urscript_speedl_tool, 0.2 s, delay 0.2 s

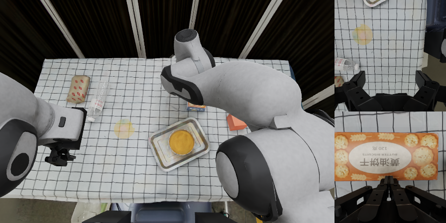R 109 765 429, 14 99 -2, -10 -1 -99, 1. L -267 525 115, -2 100 0, -3 0 -100, 85. Camera 833, 1 93 37, 100 -1 0

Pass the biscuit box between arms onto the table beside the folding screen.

speedl(in_tool([0.000, 0.000, 0.000, 0.00, 0.00, 0.00]), a=5) # right
rq_move(254) # right
speedl(in_tool([0.000, 0.000, 0.000, 0.00, 0.00, 0.00]), a=5) # left
rq_move(0) # left
